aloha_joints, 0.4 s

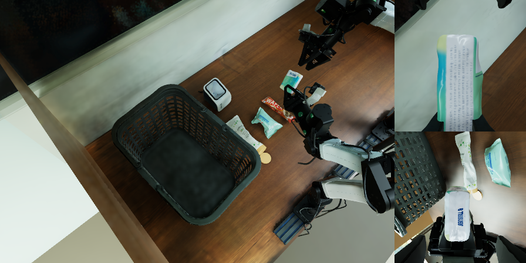R joints 24 115 127 -80 -37 52, 357 32 297, 3 68 -73, -30 -69 -66, 56. L joints -23 70 21 49 2 41, 348 102 233, 91 -40 -2, -32 -69 -65, 17. Camera 121 720 1011, 35 -28 -89, -64 -77 -1
[-0.399, 1.225, 0.359, 0.859, 0.028, 0.721, 0.17, 0.427, 2.003, 2.224, -1.389, -0.646, 0.901, 0.56]

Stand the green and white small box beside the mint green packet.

[-0.398, 1.213, 0.326, 0.866, 0.011, 0.735, 0.12, 0.427, 2.003, 2.224, -1.389, -0.646, 0.901, 0.55]
